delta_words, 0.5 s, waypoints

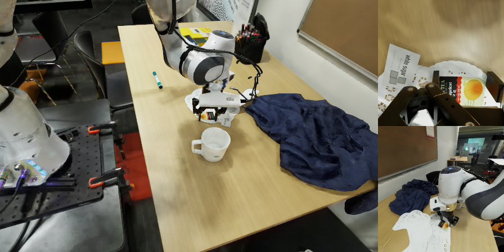R 113 573 592, 0 100 0, -100 0 -6, 63. Camera 581, 5 72 69, 100 -6 0

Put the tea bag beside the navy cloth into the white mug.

R up 82 near 48 tipnear 14 close 40
